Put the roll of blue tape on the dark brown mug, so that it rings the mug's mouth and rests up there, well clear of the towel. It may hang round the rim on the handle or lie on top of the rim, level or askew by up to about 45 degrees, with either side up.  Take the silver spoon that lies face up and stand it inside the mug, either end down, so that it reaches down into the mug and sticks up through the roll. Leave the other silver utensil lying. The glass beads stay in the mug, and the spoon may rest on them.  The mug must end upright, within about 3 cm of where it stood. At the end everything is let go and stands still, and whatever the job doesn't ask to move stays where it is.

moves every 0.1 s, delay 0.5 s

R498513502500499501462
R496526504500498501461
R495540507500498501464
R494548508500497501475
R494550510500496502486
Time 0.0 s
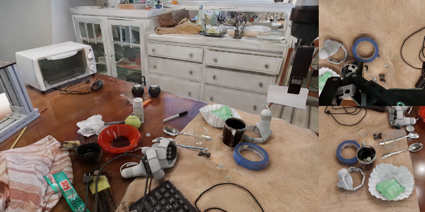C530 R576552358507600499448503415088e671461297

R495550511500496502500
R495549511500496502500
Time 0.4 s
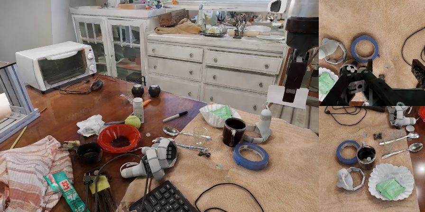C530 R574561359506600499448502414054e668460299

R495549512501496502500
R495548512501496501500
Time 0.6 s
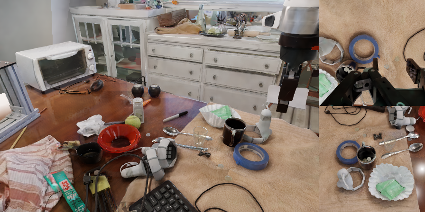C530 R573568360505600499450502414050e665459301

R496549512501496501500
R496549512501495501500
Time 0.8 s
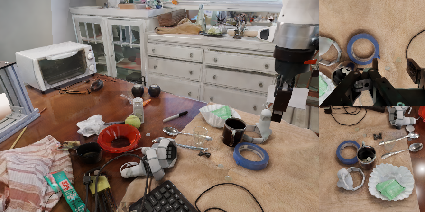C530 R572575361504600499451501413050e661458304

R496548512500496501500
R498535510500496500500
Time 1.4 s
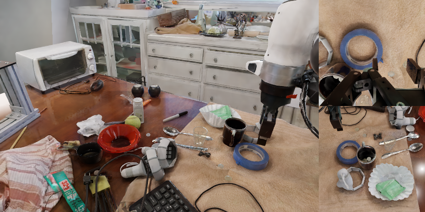C530 R570597364501600500455500411050e646457314

R498519507
R498514507
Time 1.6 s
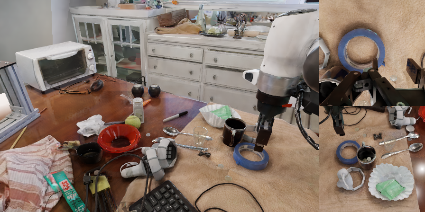C530 R570602365501600499456500410050e642458317

R499511506
R499509506
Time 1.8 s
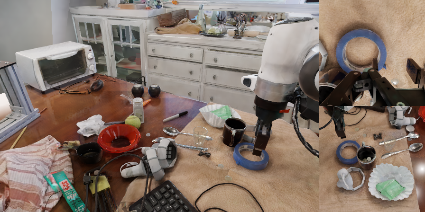C530 R569605365501600500456500410050e639458319

R499509506
R499509506
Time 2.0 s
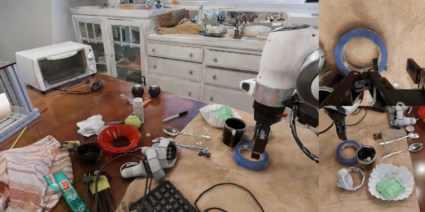C530 R569609366501600500456500410050e636459321

R499510506
R499507506
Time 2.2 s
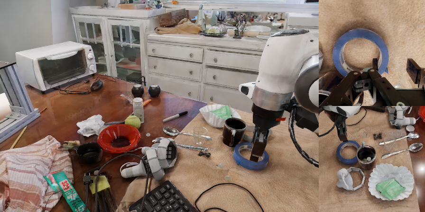C530 R569611366500600500457500410050e634460322

R499504506
R499502507
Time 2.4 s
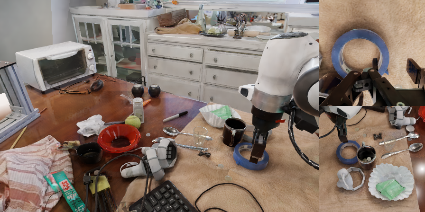C530 R569612366500600500457500410050e633460323

R499500507
R499500506
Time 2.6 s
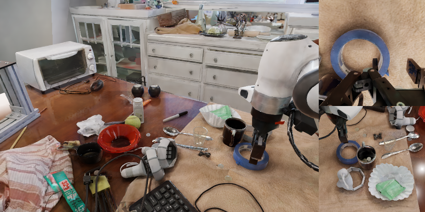C530 R569613366500600500457500410050e632460324

R499500505
R500500503
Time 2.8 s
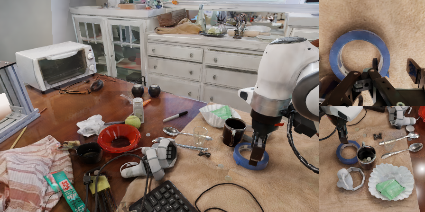C530 R569614365501600500457500410050e631461324

hold
hold
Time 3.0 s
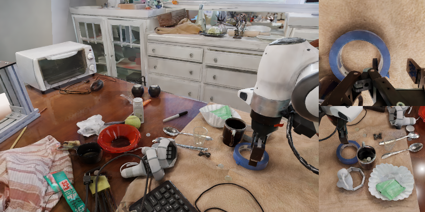C530 R569614366500600500457500410050e631461325

hold
hold
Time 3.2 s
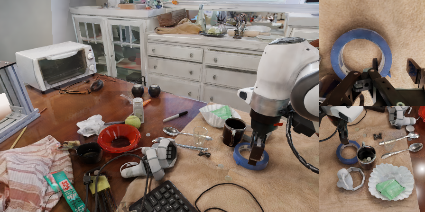C530 R569614367500600500457500410050e631461325

R500508501
R501517501
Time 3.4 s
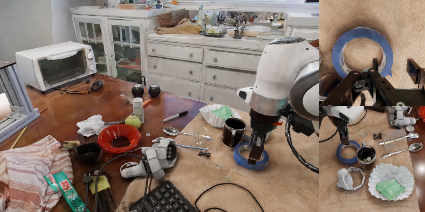C530 R569614367500600500457500410050e630461325

R501521501
R502523501
R501520501
R500517501
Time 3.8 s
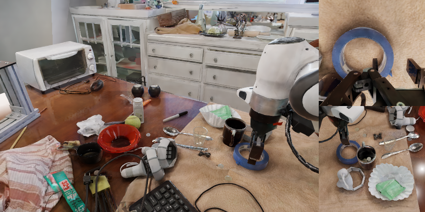C530 R569614367500600500457500409050e630461325

R499511502499500500460
R499506501499500500460
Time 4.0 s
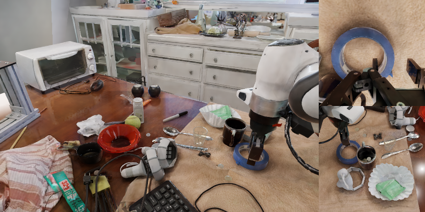C530 R569617367500600501458500409050e628462326

R499502501500501500460
R499500500500501501464
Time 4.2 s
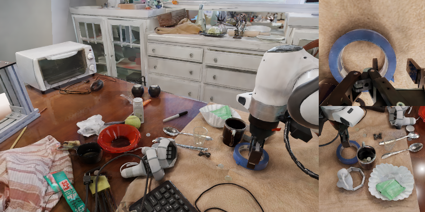C530 R569620367500600501458501409050e625463328

R499499499500501501475
R500500499499501500483
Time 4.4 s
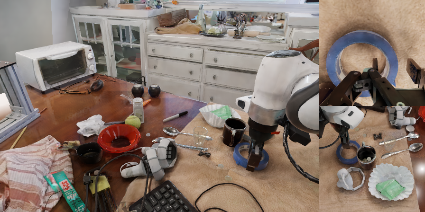C530 R569622367500600500458501409047e624464330

R500499498499501500483
R500499498499501500483
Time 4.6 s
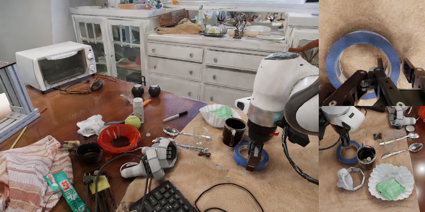C530 R569623368501600500458501409026e623464330

hold
hold
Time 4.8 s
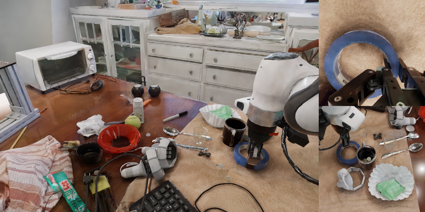C530 R569623368500600501458501409017e623464330

R500500498
R500500498
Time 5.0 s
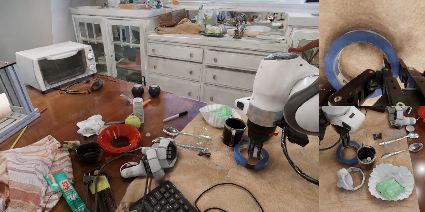C530 R569623368500600501458501409017e623464330

R503487490
R507474481
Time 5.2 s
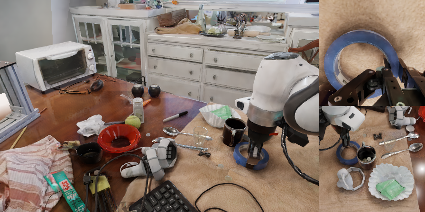C530 R569623368500600500457500409017e623464330

R508450481
R508429483
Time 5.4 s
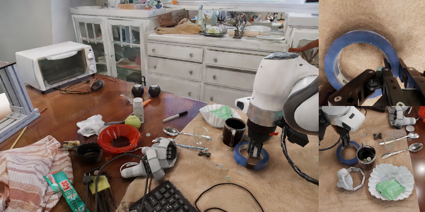C530 R569623368500600500457500410017e623464330

R505415493
R504409499
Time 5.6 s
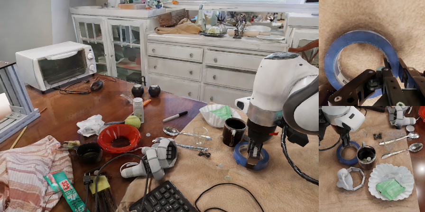C530 R569623368500600500457500410017e623464330

R498432513
R492456526
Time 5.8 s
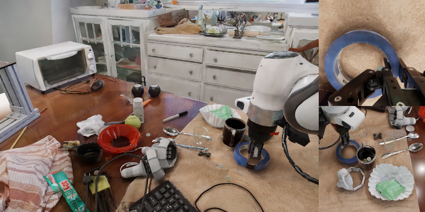C530 R569620366501600499459499409017e626463328

R488479537
R491494534
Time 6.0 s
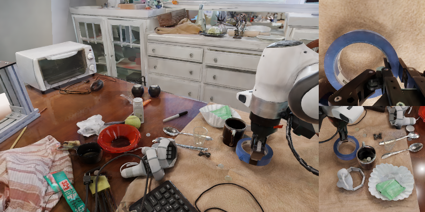C530 R569610365501600498459499409017e634460322

R490502536
R489505534
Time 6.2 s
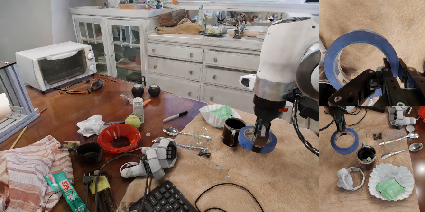C530 R568597366500600499459499409017e643458316

R488505532
R489504529
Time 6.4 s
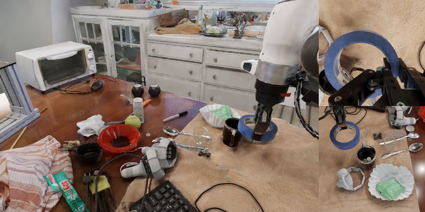C530 R566592369498600500458499409017e646457315

R491503526
R493502521
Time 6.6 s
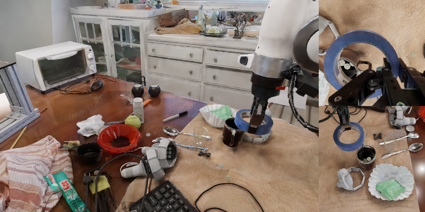C530 R565591374498600500457499410017e644457316

R496504517
R497506514
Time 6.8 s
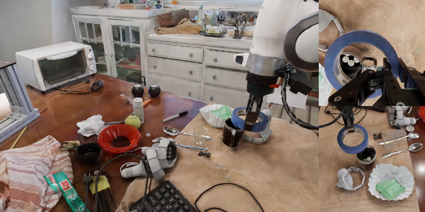C530 R563592378498600500457499409017e641458319

R498507512
R498508512
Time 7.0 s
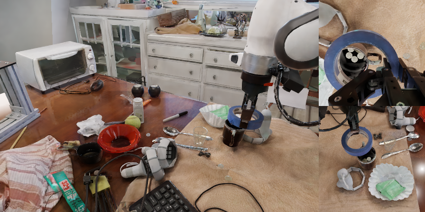C530 R562593381499600500458500409017e639459321

R498508512
R498506511
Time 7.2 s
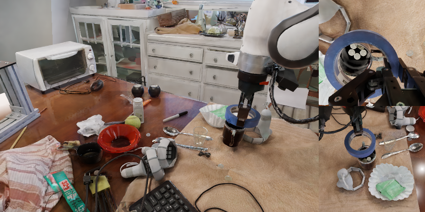C530 R561593383499600500458500409017e637459322

R499504510
R499503509
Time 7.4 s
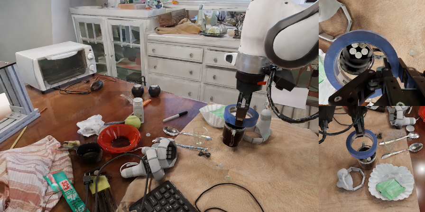C530 R560594384500600500458500409017e636459323

R499501508
R499501508
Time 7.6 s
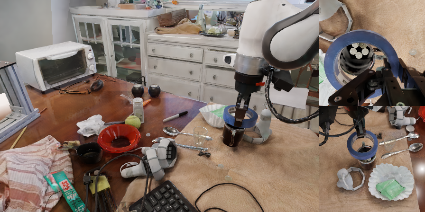C530 R560595385500600499458499409017e635460324

R500501508
R500501507
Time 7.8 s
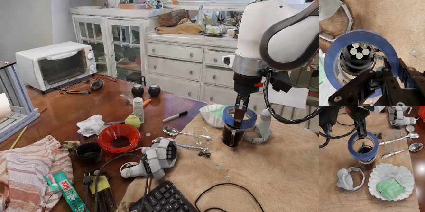C530 R560596385500600499458499409017e634460325

R499501504
R498501502
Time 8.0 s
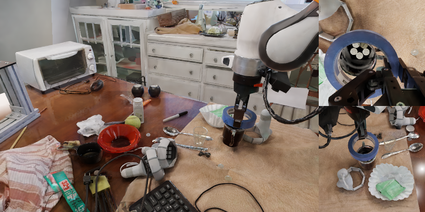C530 R560596385500600499458499409017e633460325

R498500499
R499500499
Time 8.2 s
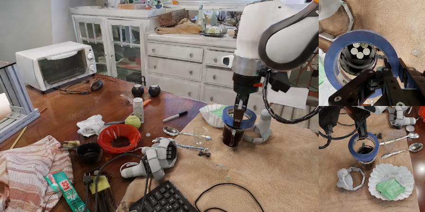C530 R560596386500600499458499409017e633460325

hold
hold
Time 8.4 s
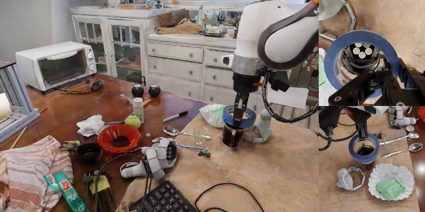C530 R560596387500600499457499410017e633460326

hold
hold
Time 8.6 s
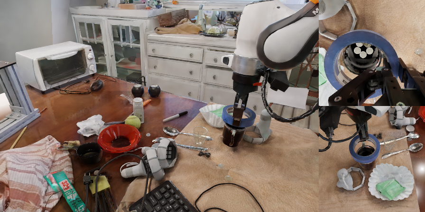C530 R560596387500600499457499410017e633460326

R500504499
R500507499
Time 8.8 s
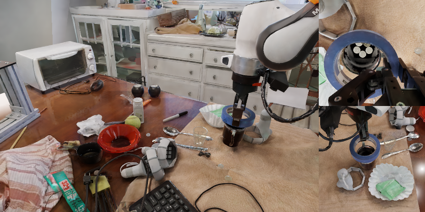C530 R560596387500600499458500409017e633461326

R500510499
R500508499
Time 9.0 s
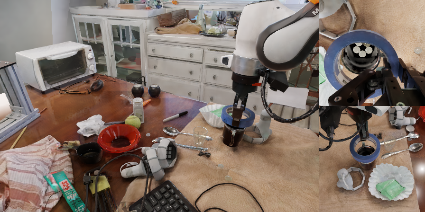C530 R560596387500600499458500409017e632461326

R500509498
R500509498
R500510498
R500508498
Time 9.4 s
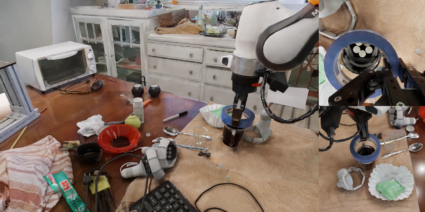C530 R559597387500600500458500409017e632461326

R501506498
R501503498
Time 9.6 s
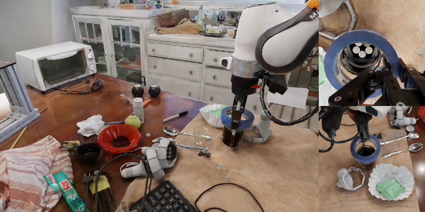C530 R559598387500600500458500409017e631461327

R501501498
R501500498
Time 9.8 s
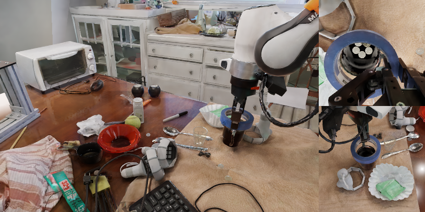C530 R559599387500600500458500409017e630461327

R501500498
R501500498
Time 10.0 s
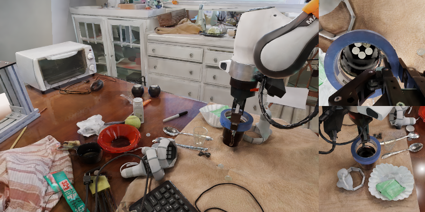C530 R559600387500600500458500409017e630462328

R501500498
R501500498
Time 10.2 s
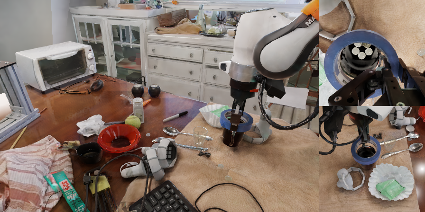C530 R559601387500600500458500409017e629462328

R501500498
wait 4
R500499499500500500529
R500499499500500500529
R500499499500500500529
R500499499500500500519
R500499499500500500509
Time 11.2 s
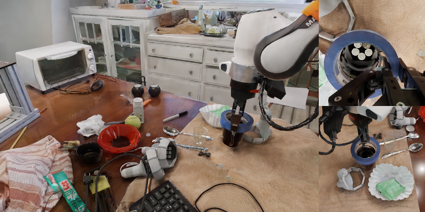C530 R559601387500600500458500409017e629462328

hold
hold
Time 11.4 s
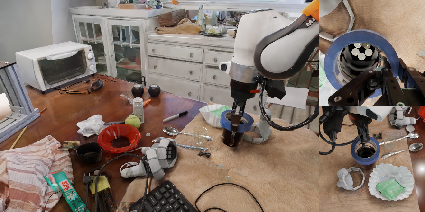C530 R559601387500600500457500410027e630462328

hold
hold
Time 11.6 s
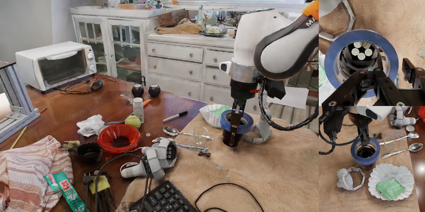C530 R559601387500600500457500410046e630462328

hold
hold
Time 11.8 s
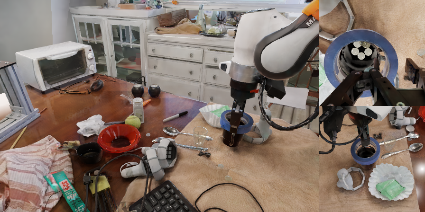C530 R559601387500600500457500410046e630462328

hold
R501487500
R501474500
R491464506500499500478
R482457513500497500478
R471468521500496499481
R463483526500494498492
R461497528499494498500
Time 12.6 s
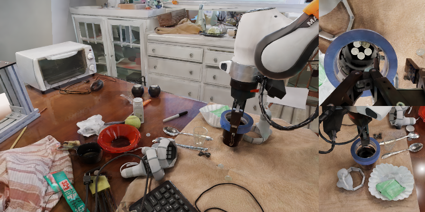C530 R559599387500600500457500410046e631461327

R458509530498493497500
R456515532498493497500
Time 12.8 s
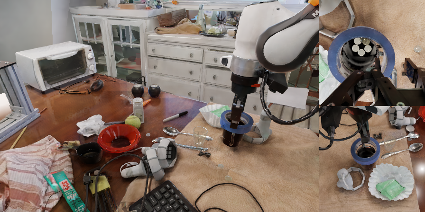C530 R557593388499600501457500409032e633460325

R455517532498493497500
R456524531498494497500
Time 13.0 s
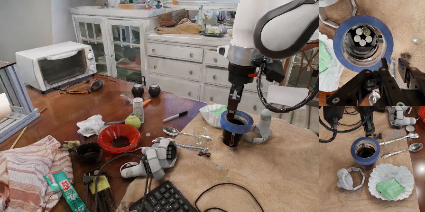C530 R554588390498600501458500409024e633460325

R457530529497494497500
R460533527497495497500
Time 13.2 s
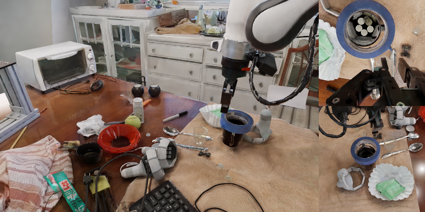C530 R548586394497600502460501408024e630462327

R470528520497496498500
R476528517497497498500
